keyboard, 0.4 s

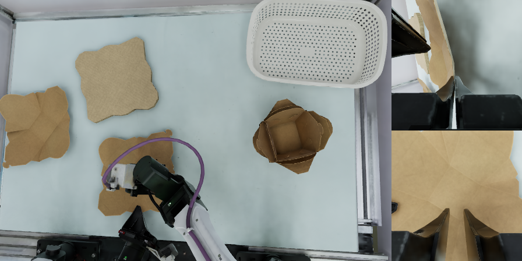R -253 803 -47, -76 64 10, 14 1 99, 21. L -269 821 -150, 29 47 83, 6 86 -51, 1. Camera 872, -13 99 10, 99 13 0

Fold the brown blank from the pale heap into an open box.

R> a12 f39 s6 k1 q1 x1 L> a1 f3 j1 z15
